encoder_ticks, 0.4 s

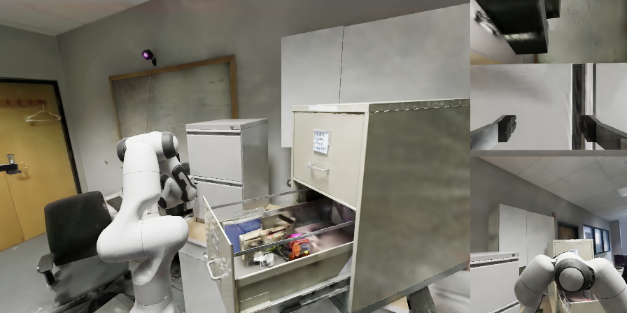R joints 48 29 -11 -115 -137 129 115, 603 369 275, 99 9 -12, 12 1 99, 76. Camera -338 -563 783, 81 54 -23, 54 -84 -5
2591,2381,1927,745,490,3520,3357,76

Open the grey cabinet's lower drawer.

2589,2393,1921,765,487,3529,3355,78
